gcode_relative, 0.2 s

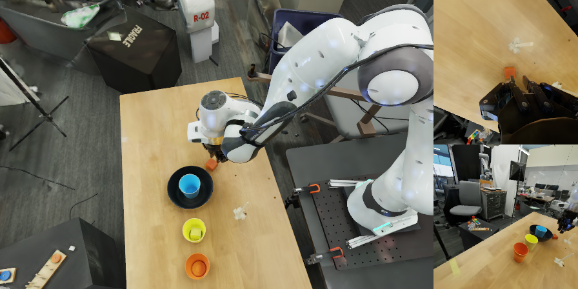R 495 -251 92, -1 -1 -100, -66 75 0, 30. Camera 546 222 1006, -6 -50 -86, -99 11 0

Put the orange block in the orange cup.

G91 G1 X-0.3 Y-1.9 Z-6.1 A0.0 B-0.1 C0.8 S30.4
